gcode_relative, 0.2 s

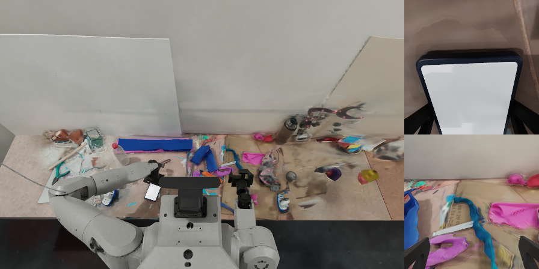R 452 -246 151, 94 -1 -35, -1 -100 -1, 89. L 417 252 13, -10 3 -99, -30 -95 0, 76. Camera -93 -32 1436, 52 0 -85, 2 -100 1

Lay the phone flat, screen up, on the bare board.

T2 G91 G1 X1.1 Y-0.3 Z1.2 A0.3 B0.0 C0.0 S89.9
